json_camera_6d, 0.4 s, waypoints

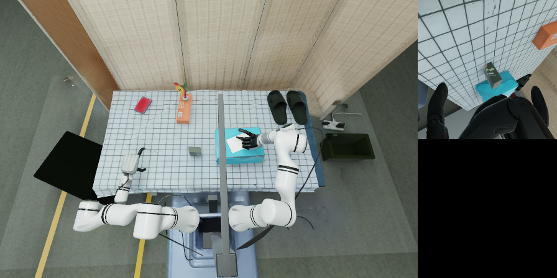R 171 -27 1192, -74 -62 26, 0 38 92, 95, tips -30 72 138, -37 152 143, -34 81 86, -46 80 70, -60 81 55. L -363 114 1168, 67 -8 73, -1 -100 -9, 102, tips 38 66 139, 46 159 140, 45 79 82, 56 80 66, 68 77 50. Camera 1276, 0 -38 -92
{"right": {"position": [0.171, -0.027, 1.192], "rotation": [0.673, -0.684, 0.283, 0.001, 0.382, 0.924], "gripper": 0.095, "thumb": [-0.030, 0.072, 0.138], "index": [-0.037, 0.152, 0.143], "middle": [-0.034, 0.081, 0.086], "ring": [-0.046, 0.080, 0.070], "little": [-0.060, 0.081, 0.055]}, "left": {"position": [-0.363, 0.114, 1.168], "rotation": [-0.738, -0.055, 0.673, -0.011, -0.995, -0.094], "gripper": 0.102, "thumb": [0.038, 0.066, 0.139], "index": [0.046, 0.159, 0.140], "middle": [0.045, 0.079, 0.082], "ring": [0.056, 0.080, 0.066], "little": [0.068, 0.077, 0.050]}}

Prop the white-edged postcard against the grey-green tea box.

{"right": {"position": [0.171, -0.025, 1.200], "rotation": [0.673, -0.684, 0.281, 0.000, 0.381, 0.925], "gripper": 0.102, "thumb": [-0.029, 0.072, 0.138], "index": [-0.037, 0.151, 0.143], "middle": [-0.034, 0.081, 0.086], "ring": [-0.046, 0.080, 0.070], "little": [-0.060, 0.081, 0.055]}, "left": {"position": [-0.363, 0.114, 1.168], "rotation": [-0.738, -0.055, 0.673, -0.011, -0.995, -0.094], "gripper": 0.102, "thumb": [0.038, 0.066, 0.139], "index": [0.046, 0.159, 0.140], "middle": [0.045, 0.079, 0.082], "ring": [0.056, 0.080, 0.066], "little": [0.068, 0.077, 0.050]}}
